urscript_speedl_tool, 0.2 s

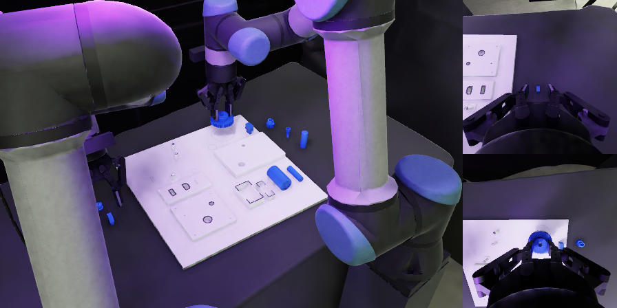R -26 749 1041, 0 100 0, 85 0 53, 31. L -272 778 741, 25 88 -40, -85 0 -53, 43. Camera 835, 0 65 76, 100 0 0

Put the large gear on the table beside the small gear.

speedl(in_tool([0.000, 0.000, -0.006, 0.00, 0.00, 0.00]), a=5) # right
rq_move(254) # right
speedl(in_tool([0.000, 0.000, 0.000, 0.00, 0.00, 0.00]), a=5) # left
rq_move(126) # left
